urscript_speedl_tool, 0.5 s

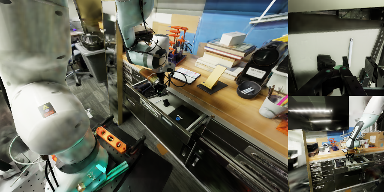R 76 485 606, 0 100 1, -57 -1 82, 28. Camera 429, -2 65 76, 100 3 0

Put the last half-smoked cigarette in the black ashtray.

speedl(in_tool([0.000, -0.001, -0.003, -0.01, -0.01, 0.01]), a=5)
rq_move(168)
